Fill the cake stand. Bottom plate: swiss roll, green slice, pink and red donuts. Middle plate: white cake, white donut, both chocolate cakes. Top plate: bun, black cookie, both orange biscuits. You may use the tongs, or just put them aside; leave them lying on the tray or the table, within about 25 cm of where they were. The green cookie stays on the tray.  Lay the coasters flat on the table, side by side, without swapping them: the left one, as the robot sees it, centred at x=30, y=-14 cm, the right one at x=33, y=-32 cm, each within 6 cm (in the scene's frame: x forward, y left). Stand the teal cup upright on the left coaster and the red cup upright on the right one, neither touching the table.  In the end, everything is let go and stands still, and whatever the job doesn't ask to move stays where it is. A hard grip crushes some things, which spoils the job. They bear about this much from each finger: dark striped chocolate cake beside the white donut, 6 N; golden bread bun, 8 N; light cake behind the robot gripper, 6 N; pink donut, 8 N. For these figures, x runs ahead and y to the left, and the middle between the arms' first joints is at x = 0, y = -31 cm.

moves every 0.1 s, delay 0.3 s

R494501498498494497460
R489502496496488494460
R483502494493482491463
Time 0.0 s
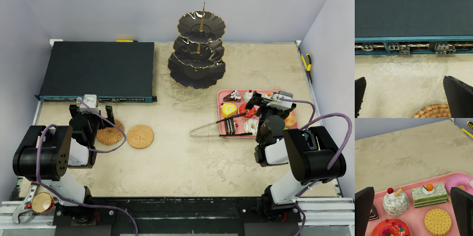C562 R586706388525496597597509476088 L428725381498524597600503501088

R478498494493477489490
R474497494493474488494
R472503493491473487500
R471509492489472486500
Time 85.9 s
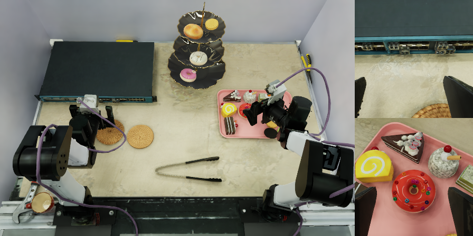C562 R574717383451536580586501551082 L428725381498524597600503501088

hold
R497509507
R493517514
R493528515
R494529514
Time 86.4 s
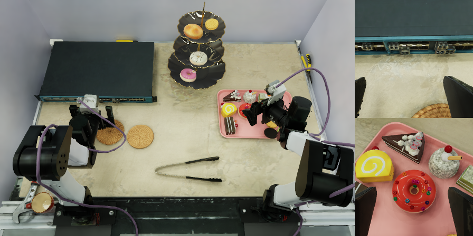C562 R574718384451535580586501552082 L428725381498524597600503501088

R498522512503502499500
R501516510504503499500
R501510509505503499500
R501508508504503499500
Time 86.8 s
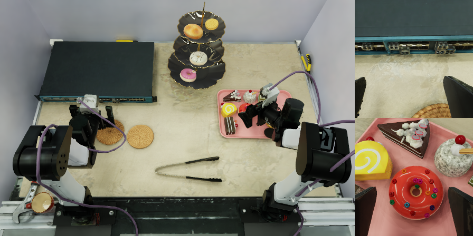C562 R572728386449539577584504554082 L428725381498524597600503501088

R501503507504503499500
R501500506502503500500
R501500503501503500492
R500500503500503500492
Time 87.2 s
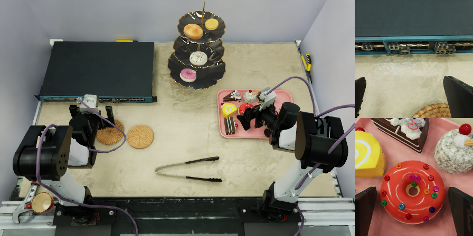C562 R572733387450537578584502553082 L428725381498524597600503501088

R500500503499503500484
R500501502499503500484
R501500502499502501484
R501500502499502501484
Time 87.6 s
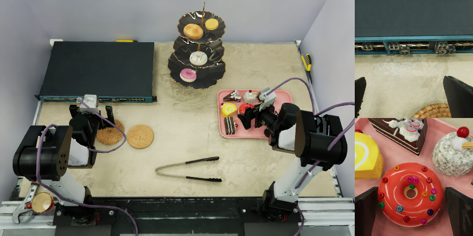C562 R572734387450535579585500553074 L428725381498524597600503501088

R501500501499501500484
R501500501500501500492
R501500501500500500492
R500494501500500500492
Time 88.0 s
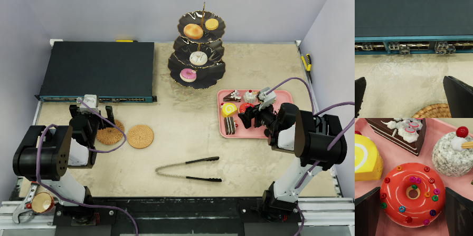C562 R572734388451536580586501552068 L428725381498524597600503501088

R500488500
R500478500
R500467501
R500459502
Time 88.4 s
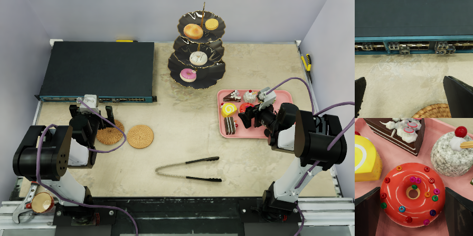C562 R572734388452536580586501551067 L428725381498524597600503501088

R500456504
R500471501
R499486499
R499496498497499501490
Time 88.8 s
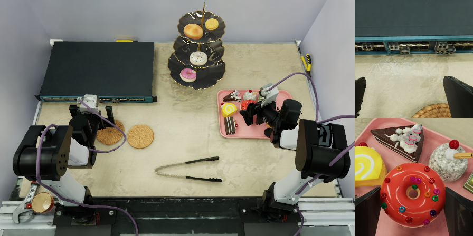C562 R573726388452535581586500551067 L428725381498524597600503501088

R499497499
R500494501
R500492502
R500491503
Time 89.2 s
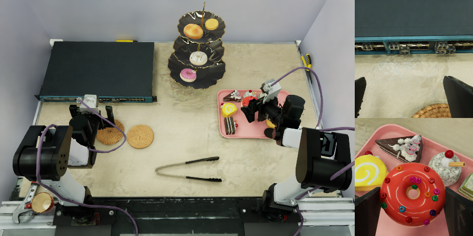C562 R573722388452536580586501551067 L428725381498524597600503501088

R500491503
R500493501
R499495500
R499498499
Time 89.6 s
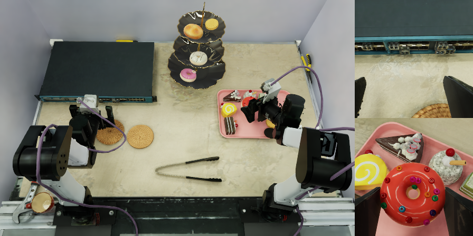C562 R573722388452537580586502551067 L428725381498524597600503501088

hold
hold
hold
hold
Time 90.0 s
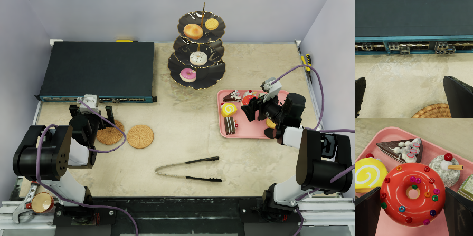C562 R572720388452536580586501551067 L428725381498524597600503501088

hold
hold
R487499502500504499490
R474497505500507499490
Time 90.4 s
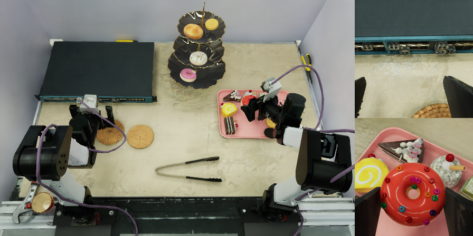C562 R572720388451536580585502552067 L428725381498524597600503501088

R464496507500511499490
R462495508501515500490
R470495510501519500490
R474494512501522500490
R475493513501522500490
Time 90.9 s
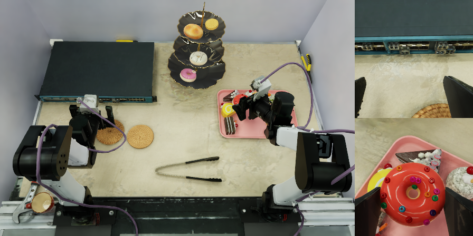C562 R562719388451537579585501552067 L428725381498524597600503501088

R475490516502523500490
R474489519503523500490
R475495518501523500490
R476502518499523499490
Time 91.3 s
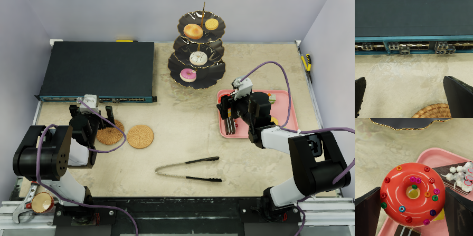C562 R548718389459538583590501544067 L428725381498524597600503501088

R478504520499522499490
R483506526499520499490
R489508530499518498490
R496511534498515498490
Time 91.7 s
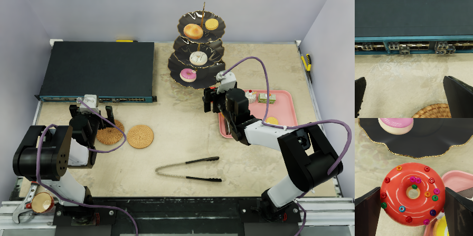C562 R534714393469535589595500532067 L428725381498524597600503501088

R500513535498511498490
R501514536498508498490
R503516535499507498490
R505514526499506498490
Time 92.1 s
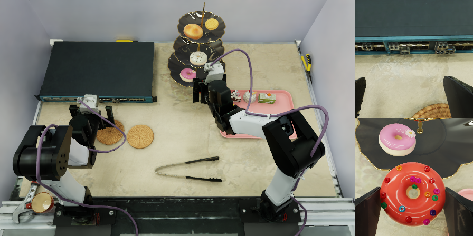C562 R527714402479535591598500522067 L428725381498524597600503501088

R505515522499505498490
R503515518499504498490
R502514518499503499490
R504517514499503498490
